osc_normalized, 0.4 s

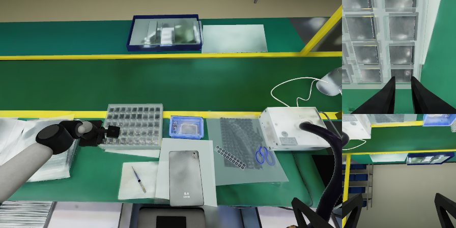R 279 -262 380, 79 -3 -61, 5 100 1, 89. L 492 289 55, 0 -2 -100, -100 -1 0, 19. Camera 298 -26 652, 47 3 -88, 1 -100 -3

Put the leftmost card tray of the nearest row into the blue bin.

[0.000, 0.000, 0.000, 0.000, 0.000, 0.000, -0.99, 0.001, -0.009, -0.031, 0.013, 0.000, -0.008, 0.57]
